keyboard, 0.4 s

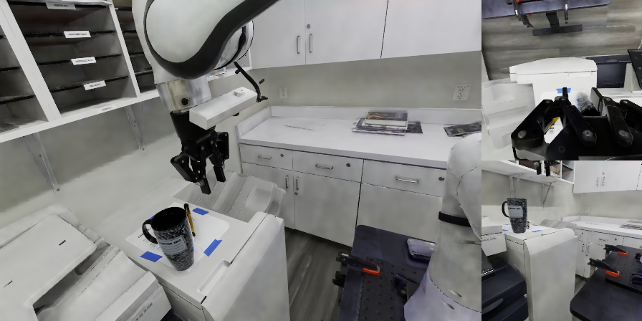R -91 257 420, 10 100 -2, -59 4 -80, 43. Camera 518, -6 45 89, 99 12 0

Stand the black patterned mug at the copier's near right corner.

> a39 f12 w18 i1 e6 j2
